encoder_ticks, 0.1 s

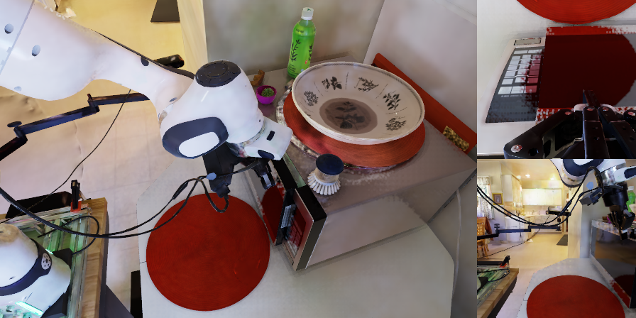R joints -3 3 5 -132 0 155 0, 601 18 272, 33 2 -94, -1 100 2, 0. Camera 414 -394 851, 17 64 -74, 97 -26 0
2010,2081,2102,547,2051,3808,2046,0

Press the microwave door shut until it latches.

2007,2101,2101,576,2047,3804,2020,0
